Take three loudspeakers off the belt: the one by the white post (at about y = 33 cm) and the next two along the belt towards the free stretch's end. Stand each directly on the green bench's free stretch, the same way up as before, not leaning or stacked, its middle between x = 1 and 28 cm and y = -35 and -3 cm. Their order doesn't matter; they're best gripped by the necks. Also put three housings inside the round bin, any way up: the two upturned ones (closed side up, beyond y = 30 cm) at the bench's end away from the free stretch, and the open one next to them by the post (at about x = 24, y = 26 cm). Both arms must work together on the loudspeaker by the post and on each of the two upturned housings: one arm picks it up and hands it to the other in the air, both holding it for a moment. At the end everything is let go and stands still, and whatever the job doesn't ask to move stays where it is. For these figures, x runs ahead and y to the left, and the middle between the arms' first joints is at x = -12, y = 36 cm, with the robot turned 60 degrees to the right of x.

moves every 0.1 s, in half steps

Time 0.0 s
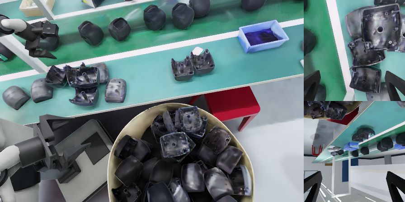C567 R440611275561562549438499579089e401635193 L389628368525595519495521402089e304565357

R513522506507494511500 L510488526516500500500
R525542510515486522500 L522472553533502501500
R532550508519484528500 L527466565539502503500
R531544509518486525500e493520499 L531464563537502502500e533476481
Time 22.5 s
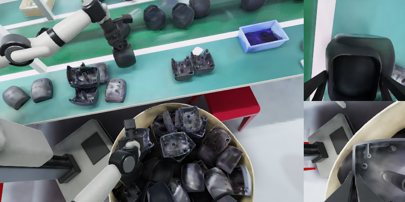C567 R454689280457582536590539518003e423596210 L449656391526596486531478408070e381598341

R526538487492516507498
R520532491493512505498
R510518500496506502498
R507514501498504503498
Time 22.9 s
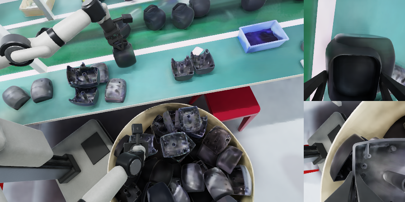C567 R457695277457583535590542510003e425600212 L449656391526596486531478408070e381598341

R511514499496506502498e507522501
R511516496496506502498 Le496492505
R499518494496504505498 Le496492505
R501516493496504505498 L495502503
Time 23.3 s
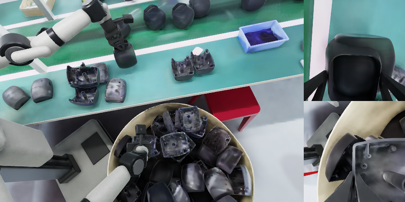C567 R460697276458584535590543504003e426603212 L450655390527595485530477407070e381598342

R502512497 L492502507
R500512500499502502498
R502512501
R503510500498502503498
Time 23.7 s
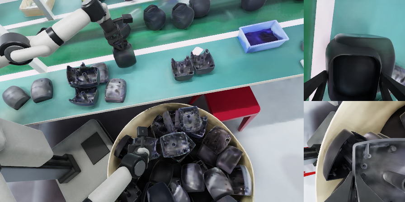C567 R460699275458584535590544502003e426604212 L449656390526595485531477408070e380598342

R503506502
R501502506
R499500507
R499500504
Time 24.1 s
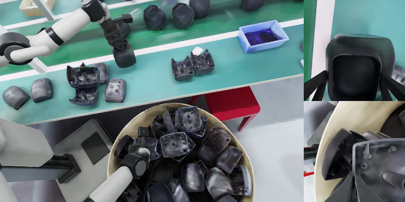C567 R461699275458584534589545501003e427605213 L449656390526595486531478408070e380597342

R499500504
hold
hold
hold
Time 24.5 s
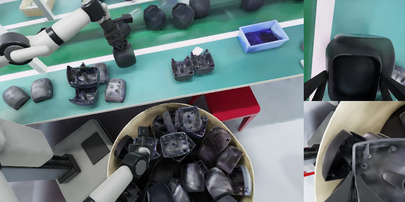C567 R461699275457584535589545502003e427605213 L449656390526595486531478408070e380598342

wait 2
R500524503496498502498 L502516501498500499490
R500542503495498503498 L503528500497498498490
R493544505495498506498 L504532498
R492536504 L505526497
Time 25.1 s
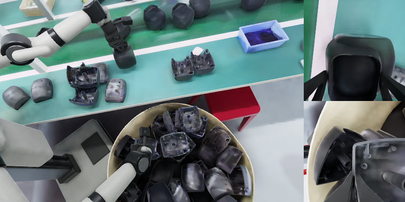C567 R461707275455584531588547501003e429610216 L448660392526595486533477409070e380599343

R499526504 L508518496
R500522503 L508514496498500496490
R500518503500498500498 L507514495
R502512504 L505510494
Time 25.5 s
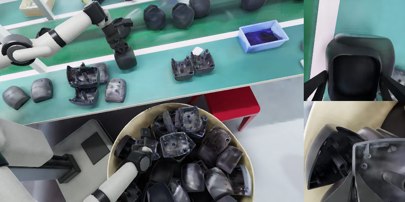C567 R461711275454584530588548500003e429613217 L448664392527595486534477409070e380600343

R502510504 L508506493e503512500
R500510503 L509506495e504514498
R499512502 L507510495
R499512502 L505512494
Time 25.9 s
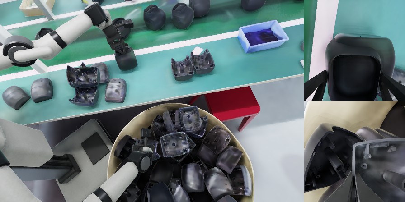C567 R461713275454584530588548501003e429615218 L449664392527595486534476409070e380601343

R500510503 L505510494
R502504501 L505508494
L503506493
L503504493
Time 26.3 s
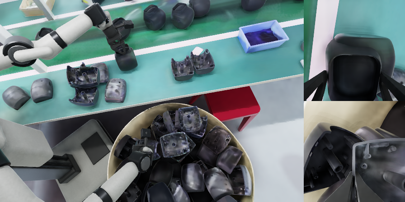C567 R461714275454584530588548501003e429616218 L449665392527595486534477409070e380601343

R502500504 L505502494
R502500504 L505502494e502510501
L504502495
L504502495
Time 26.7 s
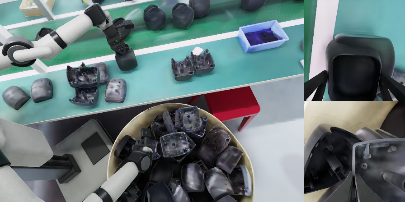C567 R461714276454583530588548501003e429616218 L449665392527595486533477409070e380601342

L502502497
L502502497
L502502497
hold
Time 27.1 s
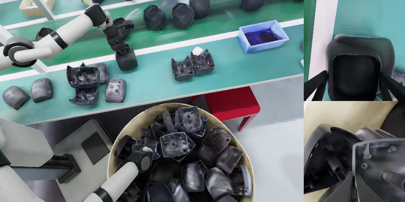C567 R461714276454583530588548501003e429616218 L449665392528595485533476409070e381602342

hold
hold
hold
R500500500500500500534 L498500499499500502521
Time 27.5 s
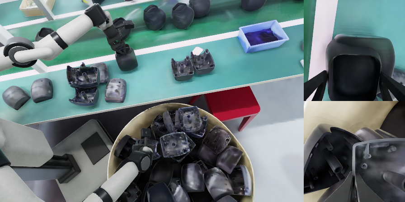C567 R461714276454583530588548501007e429616218 L449665391528595485532476408071e381602342

R500498500500500500534 L500500497499500502521
R500500500500500500525 L499502502500500500519
R500500500500500500506 L495504506
L493504505
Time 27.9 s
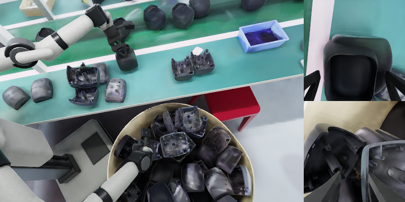C567 R461714276454584530588548501036e429616218 L450665391528595484532475409090e381602342

L496500505
hold
hold
hold
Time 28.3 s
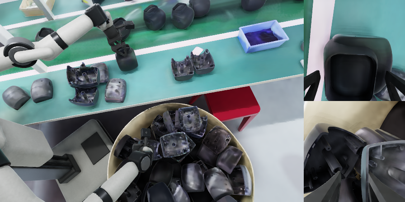C567 R461714276454584530588548501036e429615218 L450665391528595484532476408090e381601342

R505478497 L496474502
R511458493 L492448504
R517430485 L497424523505496497500
R521414481498502499500 L498422542512492494500
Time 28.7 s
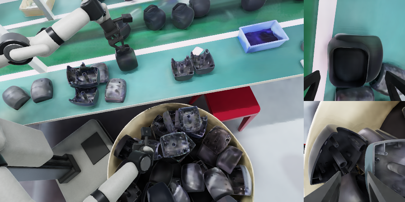C567 R463705275454584530588547502036e429611216 L450655393529595487532477408090e380598342

R514414483498504496500 L508452555519488489500
R506420487499506494500 L513480561523486487500
R499454489 L510500536512490492500
R515472481498500503500 L513510526511494493500
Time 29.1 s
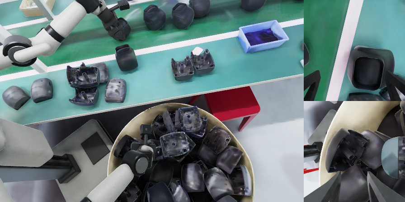C567 R465692274457585531589545501036e427602213 L451650404536593501538486409090e380601343

R526476477497496507500 L519502543517490491500
R521484483 L519500553522488489500e493508512
R509490502 L512500556522486489500
R498496506 L500502561523482490500
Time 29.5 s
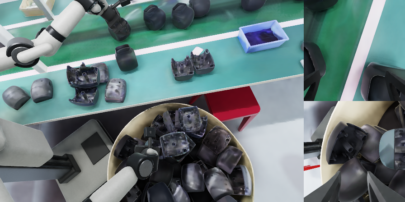C567 R468690271455584530588547500036e427601214 L454649414542588520545498411090e380606343

R498498503 L495506560526480490500
L482520552525478494500
L471530543524476496500
L464528535520478498500
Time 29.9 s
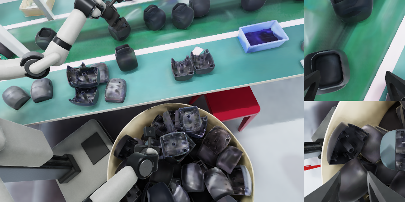C567 R468690271454584530588548501036e427602214 L450650426541580543559512420090e382618340

L465524528514480498500
L468516523510484500500
L483508512506490499500e493526502
L483504512506490499500e492524507
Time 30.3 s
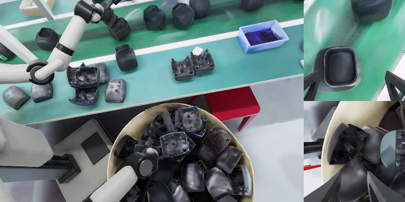C567 R468690271454584530588548501036e427602214 L446652429538576552566518427090e382624337

L480508512504490501500
L472510516503488502500
L478508511500490500500
L483504509500492500500
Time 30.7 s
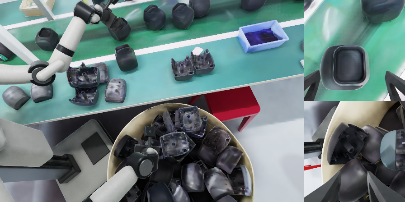C567 R468690271454584530588548501036e427602214 L442653432534575557570520431090e382627337

L484504508500494500500
L485504506500494500500e493514505
L485506506502492501500e492514507
L487506507502494501500
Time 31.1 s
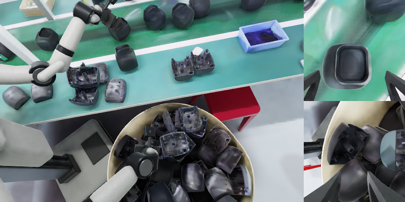C567 R468690271454584530588548501036e427602214 L441653433533574558572521434090e381628338

L487506507
L492504504
L496502502
L496502502
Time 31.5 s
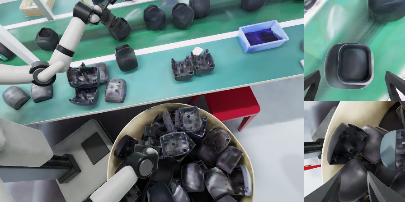C567 R468690271454584530588548501036e427602214 L440653433532574559572521434090e381628338

L494502501
L494502501
L496502502
hold
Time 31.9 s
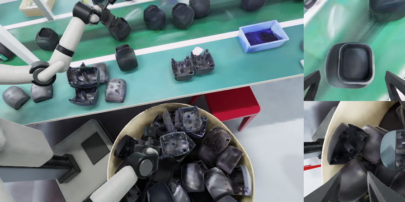C567 R468690271454584530588548501036e427602214 L440653433532574559573521435090e381629338

hold
L502520507500506500500
L503536512500512500500
L503538510500512500500
L505532507500508500500
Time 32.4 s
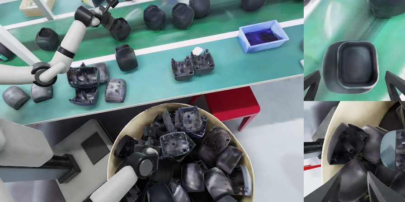C567 R468690271454584530588548501036e427602214 L439659435534575557569521431090e379632340

L511520506
L508516506
L503516505
L503510505e491504511
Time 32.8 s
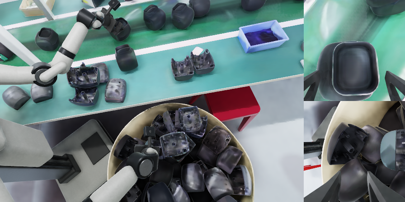C567 R468690271454584530588548501036e427602214 L440663436536574557568521430090e378632340

L505508504e491504511
L502510507
L505516504
L505510504
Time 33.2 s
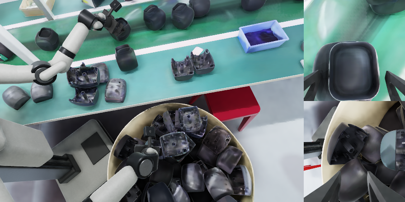C567 R468690271454584530588548501036e427602214 L441666437535575557568521430090e378632342

L505502504
L503498502
hold
hold
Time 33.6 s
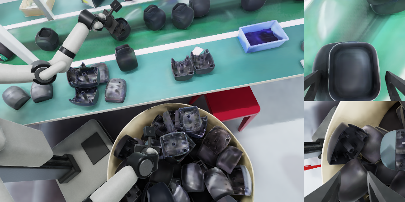C567 R468690271454584530588548501036e427602214 L441666437535574557568521430090e378632342

hold
hold
hold
hold
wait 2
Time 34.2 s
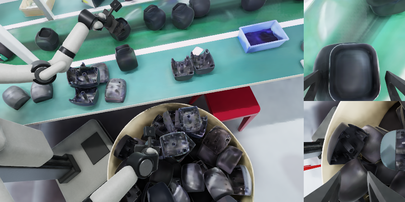C567 R468690271454584530588548501036e427602214 L441665437535574557568521430090e378632342

L500502500500502500460
L500500500500502500460
L500500500500502500460
L497504500500500500460
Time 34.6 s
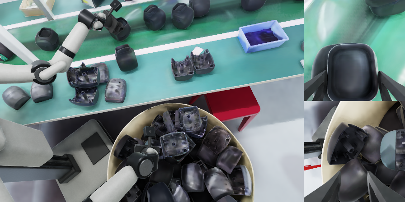C567 R468690271454584530588548501036e427602214 L441665437536574556568521429069e377632342

L498502499500500500460
L498502499499500502460
hold
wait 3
L500472500
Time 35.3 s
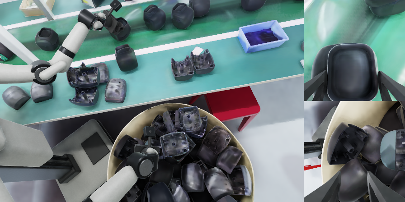C567 R468690271454584530588548501036e427602214 L441665437536575556567520429069e377632342

L500444500
L519426492502510497490
L545414485507524491490
L560434476508532486490
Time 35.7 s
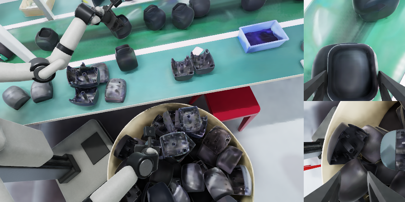C567 R468690271454584530588548501036e427602214 L446657433543575550560518422069e377631344

L560464473507534488490
L555490472506536489490
L555496470503538490490
L560480466506540489490
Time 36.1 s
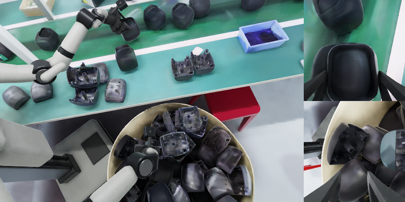C567 R468690271454584530588548501036e427602214 L456658427559572537539515409069e374635345

L563470463509540492490
L562470460509540495490
L561474459508538499490
L558468459508538499490
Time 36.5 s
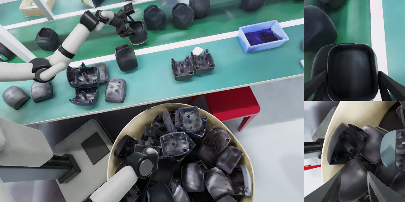C567 R468690271454584530588548501036e427602214 L466659419567571522513518402069e373634347

L559458458511540499490
L553456453511540499490
L548462449508540499490
L541468446507540498490
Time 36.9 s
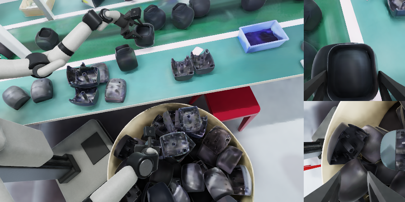C567 R468690271454584530588548501036e427602214 L475657410569572506485522403069e374629349

L535470443504540498490
L530474440504540498490
L529474438504540498490
L526474439502538497490
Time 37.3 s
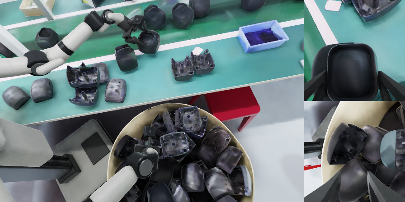C567 R468690271454584530588548501036e427602214 L479657398566574487459521411069e373627350

L521474448501530498490
L518474458502524497490
L517472472502516494490
L516474474502514494490
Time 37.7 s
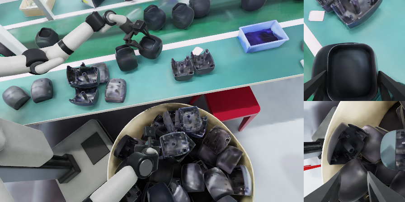C567 R468690271454584530588548501036e427602214 L480657392563575478447520418069e374625350

L514476473501514496490
L514474473501514496490
L514472476501512496490
L516472477501512493490
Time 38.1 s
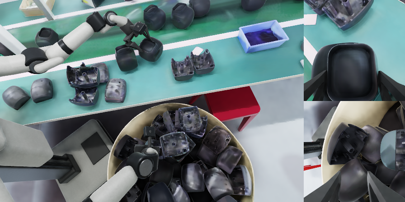C567 R468690271454584530588548501036e427602214 L480658389560575473441519422069e374624350

L516472477501512493490
L514474476499512494490
L515472478499510494490
L517468482501506493490
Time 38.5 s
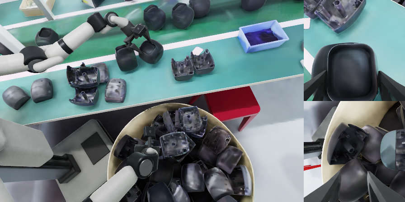C567 R468690271454584530588548501036e427602214 L480659386558576470437518425069e375622350

L517466488501504493490
L516468490501504493490
L514470488501504493490
L516470490503502493490
